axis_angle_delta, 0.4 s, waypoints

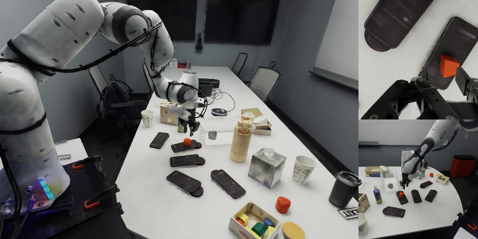R 668 133 128, 8 5 -100, -20 98 3, 44. Camera 83 -608 653, 52 74 -43, 83 -56 3

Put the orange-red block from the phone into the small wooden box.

position: 2.0 3.9 -2.6; rotation: -0.88 -0.25 -0.41 1.8; gripper: 4.4
